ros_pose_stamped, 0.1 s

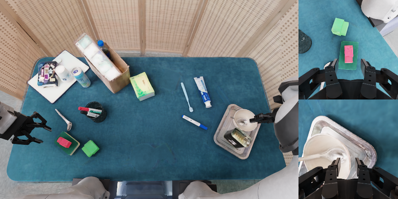R 364 -555 56, 1 34 -94, -1 -94 -34, 30. L 238 442 153, -21 -41 -89, -89 45 1, 46. Camera 151 -4 855, 36 0 -93, 4 -100 2
right_pose: {position: {x: 0.3643, y: -0.5545, z: 0.0563}, orientation: {x: -0.985, y: 0.007, z: -0.002, w: 0.174}}
right_gripper: {position: 0.0302}
left_pose: {position: {x: 0.2378, y: 0.4419, z: 0.1535}, orientation: {x: 0.510, y: -0.826, z: 0.123, w: 0.206}}
left_gripper: {position: 0.0457}

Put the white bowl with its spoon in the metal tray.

right_pose: {position: {x: 0.3646, y: -0.5615, z: 0.0751}, orientation: {x: -0.985, y: 0.006, z: 0.001, w: 0.172}}
right_gripper: {position: 0.0305}
left_pose: {position: {x: 0.2377, y: 0.4417, z: 0.1536}, orientation: {x: 0.511, y: -0.826, z: 0.124, w: 0.205}}
left_gripper: {position: 0.0456}
